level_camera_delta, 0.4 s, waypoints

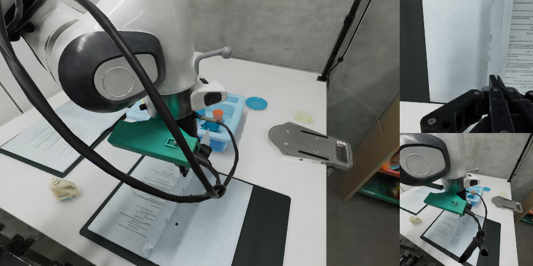R -35 375 278, 6 100 -4, -92 7 39, 1. Camera 559, 0 69 73, 100 0 0

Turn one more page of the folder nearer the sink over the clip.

R542531496502499500499
